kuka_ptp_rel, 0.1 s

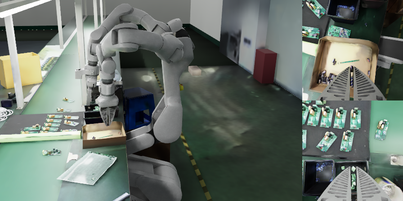R joints 43 -44 -143 -112 160 -32 -44, 218 -184 88, 16 2 -99, 14 -99 0, 13. L joints -42 54 131 -137 -101 59 5, 79 132 88, 5 -14 -99, -95 -30 0, 6. Base. Camera -58 1752 802, -5 -94 -34, -100 6 0

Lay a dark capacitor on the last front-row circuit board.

R: PTP_REL {A1 0.00, A2 0.08, A3 0.22, A4 0.40, A5 -0.01, A6 -0.70, A7 0.14}
R: GRIP(9.6)
L: GRIP(2.9)
